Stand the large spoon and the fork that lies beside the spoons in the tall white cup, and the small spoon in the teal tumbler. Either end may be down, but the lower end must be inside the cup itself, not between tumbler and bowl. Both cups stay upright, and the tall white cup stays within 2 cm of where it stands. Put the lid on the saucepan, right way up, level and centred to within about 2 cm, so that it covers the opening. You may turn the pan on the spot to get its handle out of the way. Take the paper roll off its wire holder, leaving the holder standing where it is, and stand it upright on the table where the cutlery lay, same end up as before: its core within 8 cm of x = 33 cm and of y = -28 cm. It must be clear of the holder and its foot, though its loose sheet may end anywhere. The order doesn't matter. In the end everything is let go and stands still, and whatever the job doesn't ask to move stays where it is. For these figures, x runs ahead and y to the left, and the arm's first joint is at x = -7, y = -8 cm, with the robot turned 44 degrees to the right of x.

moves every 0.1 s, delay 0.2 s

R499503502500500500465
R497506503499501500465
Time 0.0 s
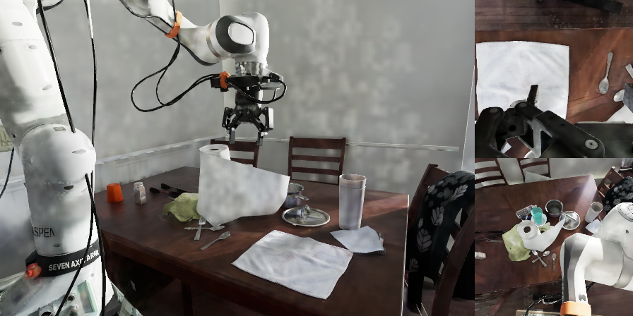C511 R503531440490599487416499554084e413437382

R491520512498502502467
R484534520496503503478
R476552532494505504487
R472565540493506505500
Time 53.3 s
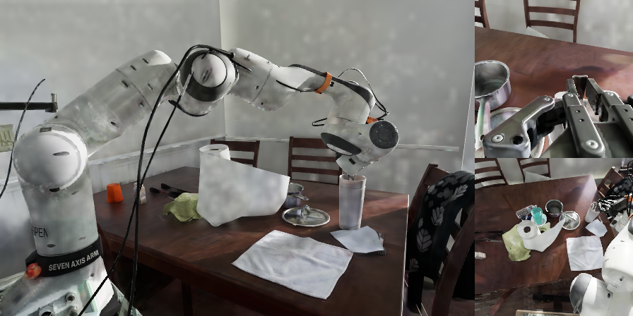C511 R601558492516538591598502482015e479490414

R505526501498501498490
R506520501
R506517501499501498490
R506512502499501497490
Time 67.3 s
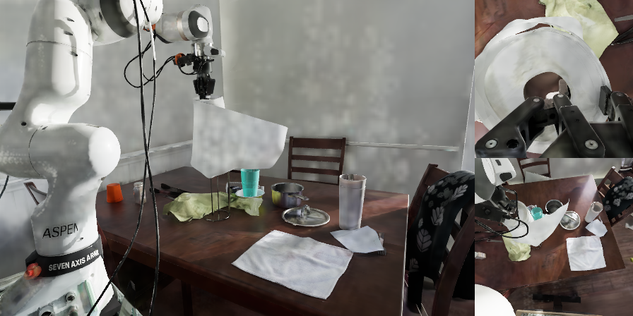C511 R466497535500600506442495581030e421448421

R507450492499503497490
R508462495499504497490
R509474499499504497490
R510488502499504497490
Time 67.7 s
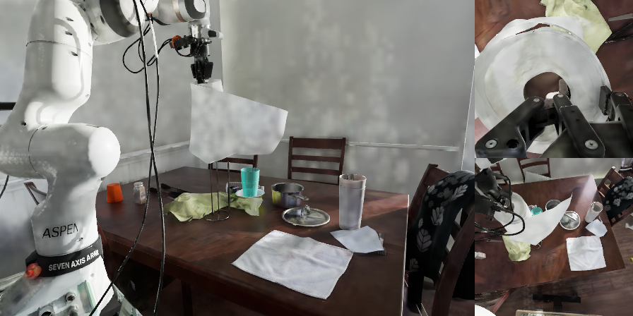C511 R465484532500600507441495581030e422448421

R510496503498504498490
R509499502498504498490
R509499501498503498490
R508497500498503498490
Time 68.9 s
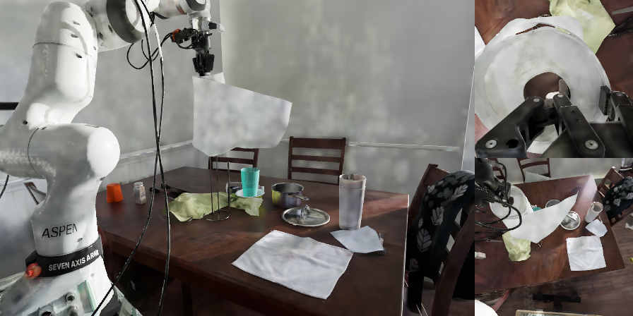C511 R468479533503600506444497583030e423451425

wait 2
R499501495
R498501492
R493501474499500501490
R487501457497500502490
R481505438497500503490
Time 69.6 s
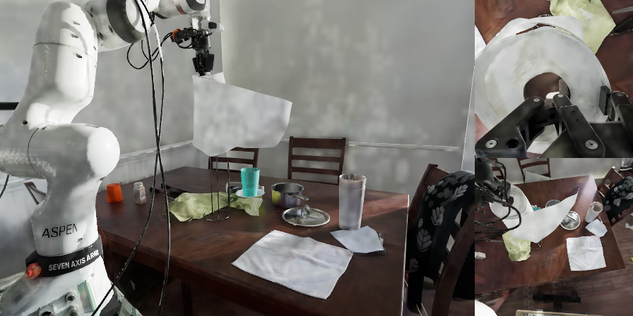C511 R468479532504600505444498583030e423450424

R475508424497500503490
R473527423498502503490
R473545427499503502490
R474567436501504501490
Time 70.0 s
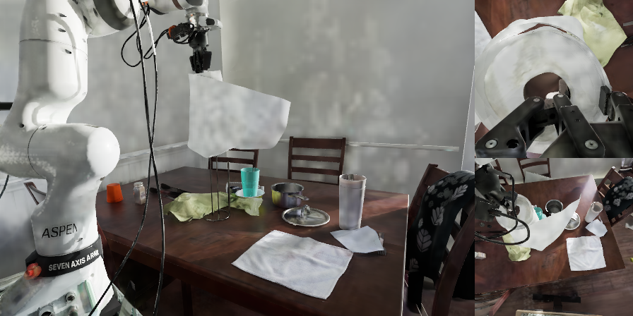C511 R465479516502600500445501584030e420444410

R476583442501505501490
R477589446502505501490
R478590448503505500490
R481589453504506500490
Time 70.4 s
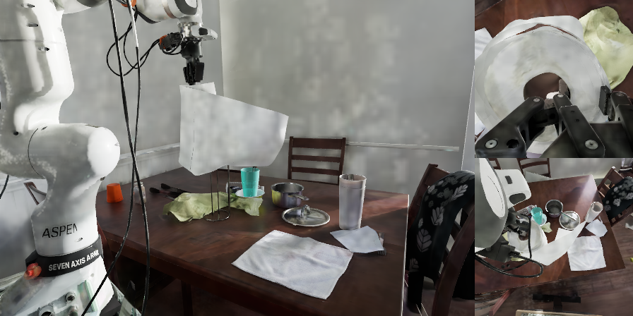C511 R460497501501600497450503586030e415438392

R483588457504506500490
R487588467504507500490
R491589476504507500490
R494582485504506500490
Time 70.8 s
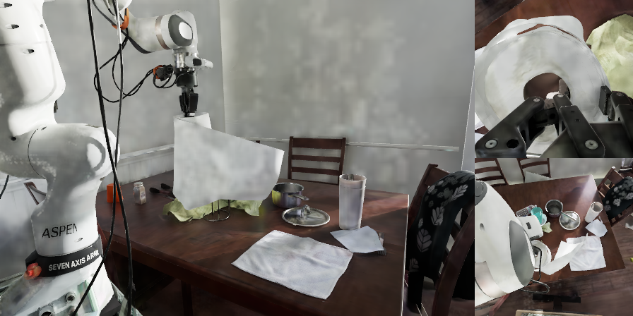C511 R456522491500600497455503589030e413437382

R496574490503505500490
R497557494503504500490
R498543497503503500490
R499529499503502500490
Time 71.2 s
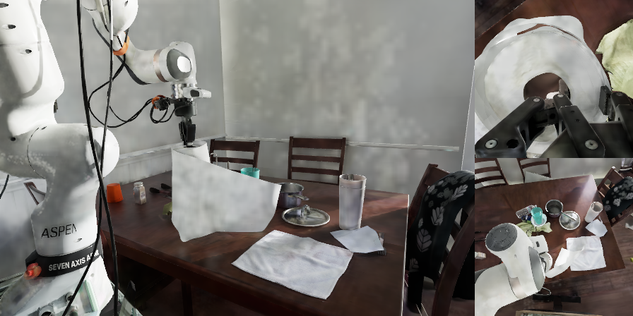C511 R455545487501600498459502591030e413437382

R499521499503502500490
R499514499502502500490
R499510499
R499507499
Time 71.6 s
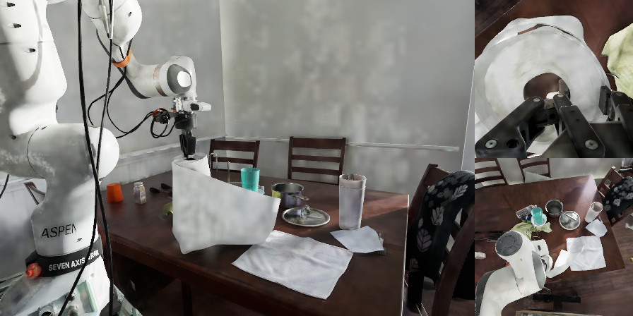C511 R455551487501600498460502591030e414437385

R500505499
R500504498
R500504498
R500504498
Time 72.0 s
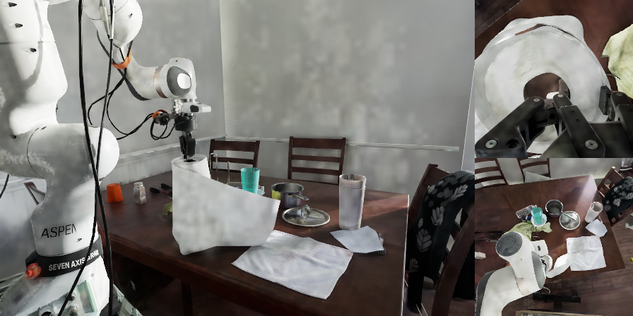C511 R455553487501600498460502592030e414438386

R499502498
R498501498
R498501498
R497501498501500501516
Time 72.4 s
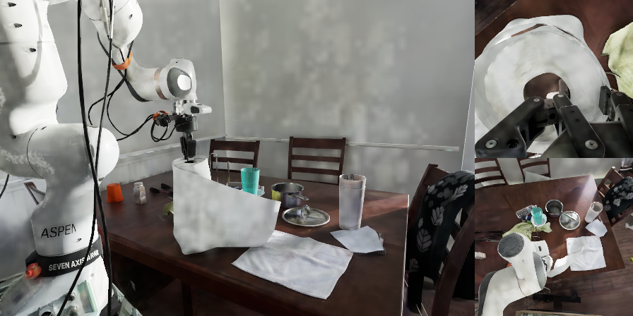C511 R455553487501600499461502592030e414438385

R497501499501500501516
R497501499501500501516
R498500499500500501510
hold
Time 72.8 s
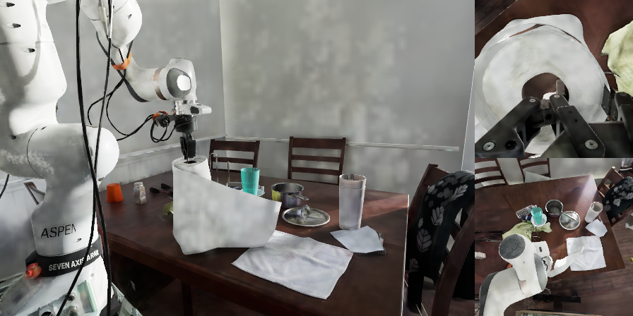C511 R455554487501600500461500592044e414437385

R500498501
R500498501
hold
hold
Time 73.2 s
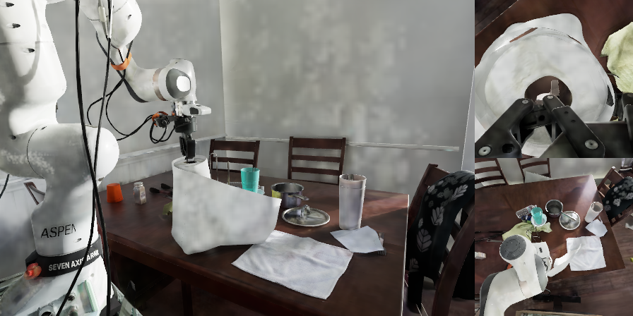C511 R454554487501600500462500592046e414437385

hold
hold
hold
hold
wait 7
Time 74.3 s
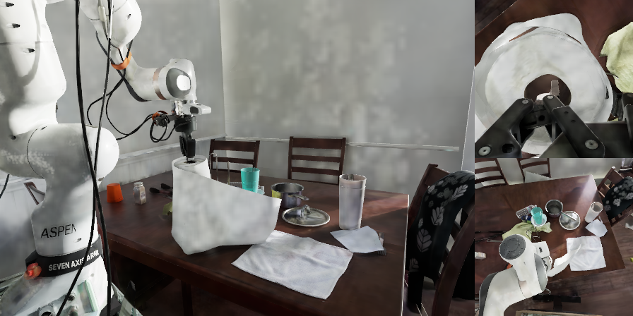C511 R454553487501600500461500592046e414437384

R501499500
R501498500
R501488500
R501479500
R503469500
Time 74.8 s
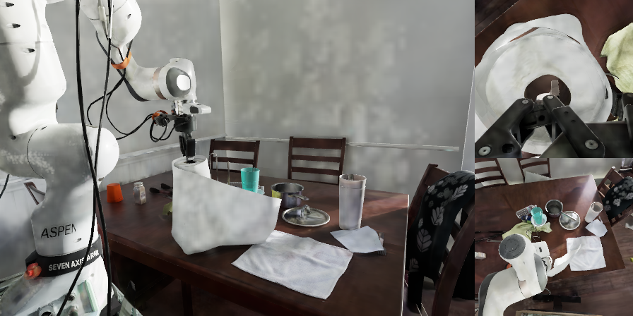C511 R454553487500600500461500592046e414437384

R504462501501499499500
R518469504503496498500
R532479508504494496500
R553497512504491495500
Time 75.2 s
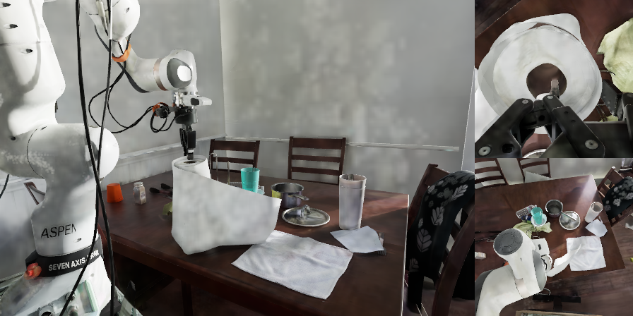C511 R455544488500600500460500592046e413437383

R569512515504489493500
R582524521505487491460
R588531526506486490460
R591534529506485489460
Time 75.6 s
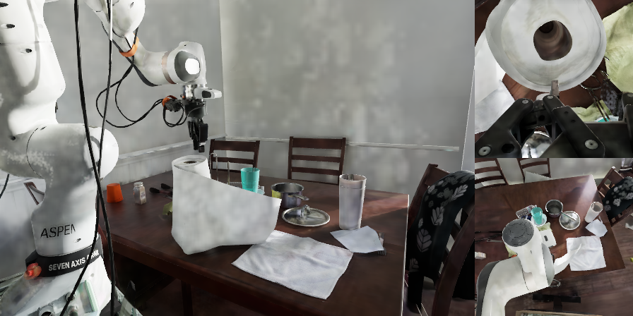C511 R470542491503600506451496587043e416438386

R591533531506485490467
R589532532506485490476
R589531532506485490486
R589531531506485490500
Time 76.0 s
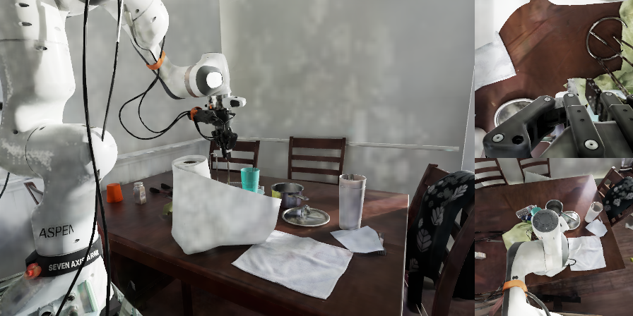C511 R494550497510599514438495578003e422441399

R589531531506485490500
R591531531507485490500
R592531532507485490500
R591532533507485491500
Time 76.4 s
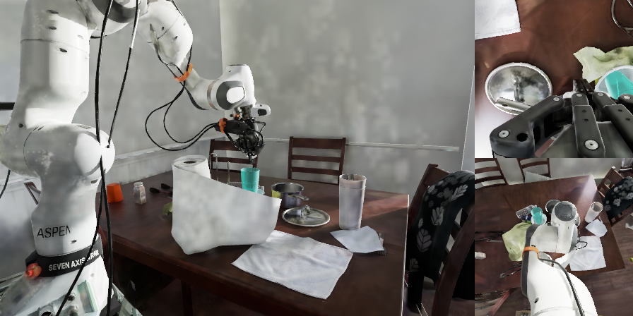C511 R517558504515596522426496568000e432448413

R590532533507486491500
R582529531507487491500
R575527529507489492500
R556520523505492493500
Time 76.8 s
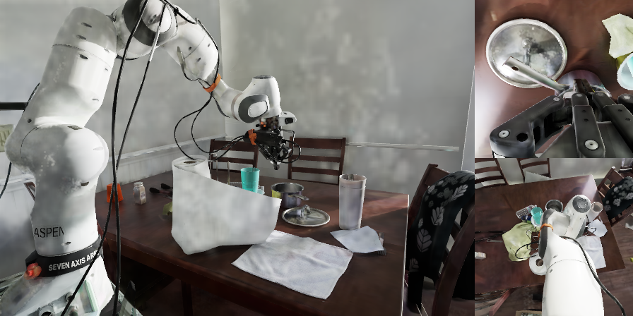C511 R538564509517594529418498557000e443457422

R540513518504495495500
R524507513503498496500
R514503510503499497500
R508502506502500498500
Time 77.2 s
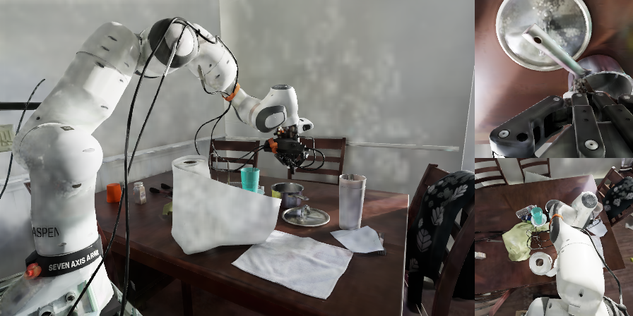C511 R553570514519592533413500550000e453467427

R507502503
R507503501
R507504500
R506504500
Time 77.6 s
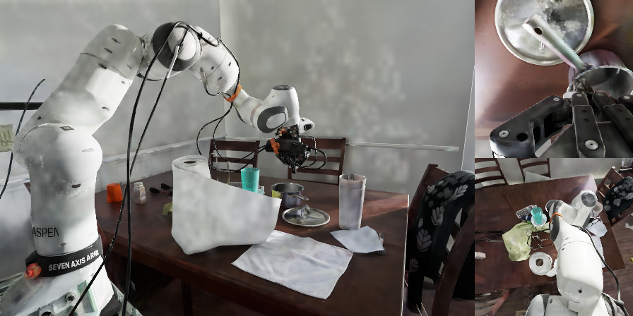C511 R554570516520592534413500549000e454468428

R505503500
R503502500
hold
hold
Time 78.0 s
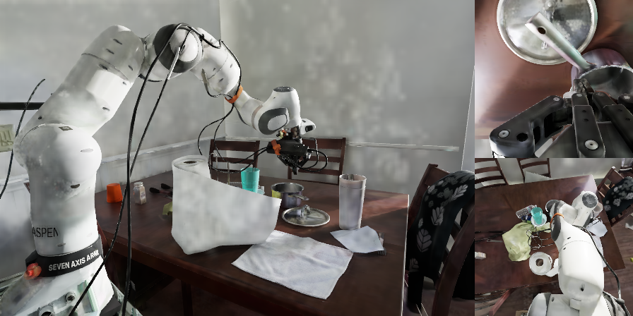C511 R555571516520591535413500550000e455469428

hold
hold
hold
hold
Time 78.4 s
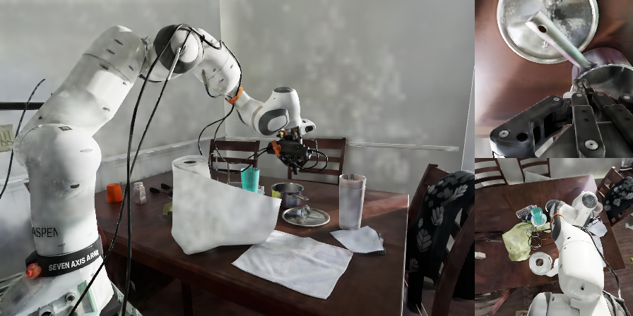C511 R556571516521591536413501550000e456470428

R505503500501500499500
R511507500502500499500
R531522501506500497500
R549536503510500495500
R551550503510500495500
R547560503509500496500
R527561505506500497500
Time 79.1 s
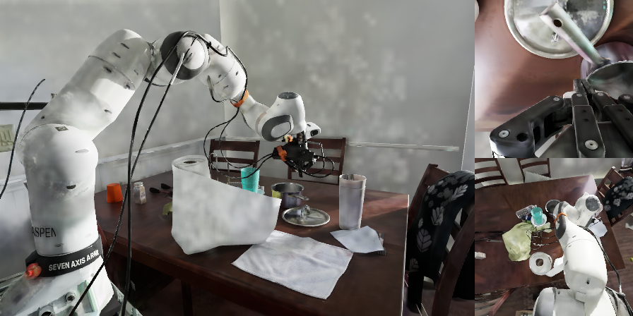C511 R565577515525588542413501549000e461476427

R511557507505500498500
R491540506503500499500
R477525502
R466509498
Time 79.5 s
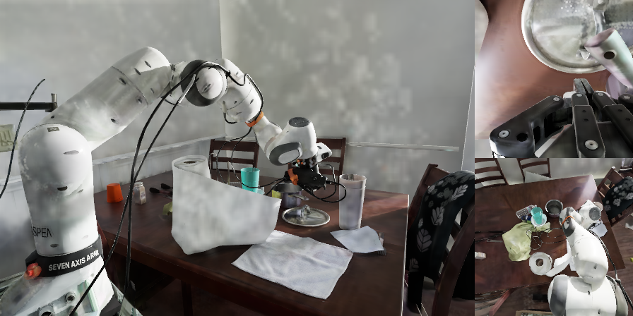C511 R571596514527585545413501549000e469487427

R457501493
R448497489
R442495487
R439494489
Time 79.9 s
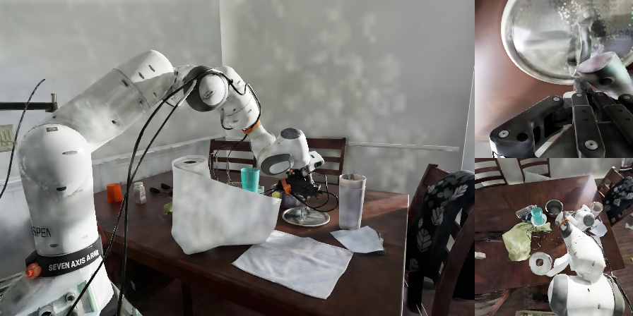C511 R564600516528583547413501550000e469487427

R438494490
R440494493
R442495495
R459493492
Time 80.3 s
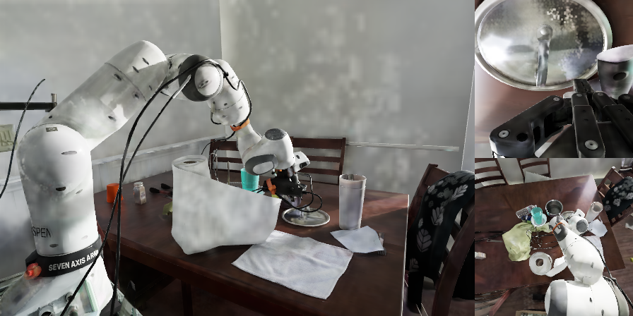C511 R550599517528583548413501550000e466481427

R475491490
R507492485498503501500
R532494482498505501500
R550500482499508502500
